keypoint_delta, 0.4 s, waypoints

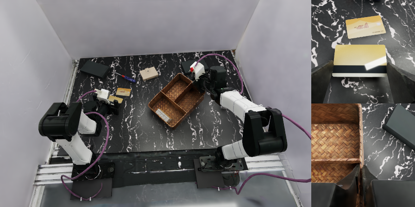R 201 722 560, -48 50 72, 69 -29 66, 5. L -253 823 506, 31 27 91, 95 -1 -32, 85. Camera 868, -1 86 52, 100 1 0

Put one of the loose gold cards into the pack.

R500500500504499503497502497 L608368495502592426529582461
